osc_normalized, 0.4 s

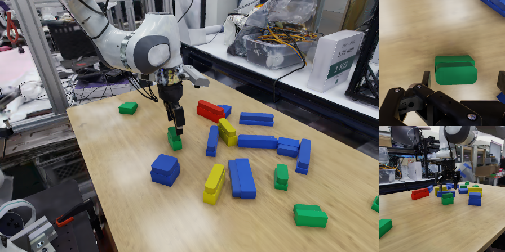R 516 181 79, 4 -2 -100, -23 -97 1, 88. Camera 217 -393 503, 44 71 -55, 84 -55 -5

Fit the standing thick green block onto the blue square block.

[-0.002, -0.002, 0.003, -0.001, -0.010, 0.000, -0.99]
